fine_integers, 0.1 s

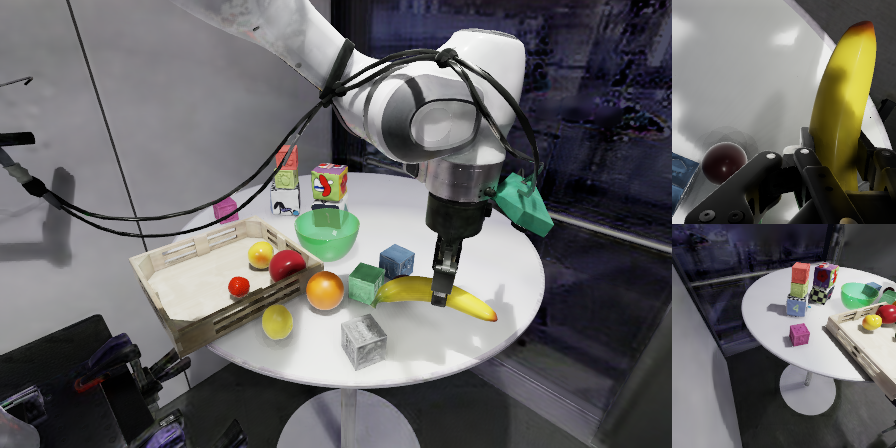R 579 -300 113, -1 0 -100, -90 -44 1, 32. Camera 178 -490 459, 60 64 -48, 72 -69 -1
57897,-29956,11269,26630,-16521,-186,3199

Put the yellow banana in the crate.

55304,-25330,12115,25257,-18677,-37,0
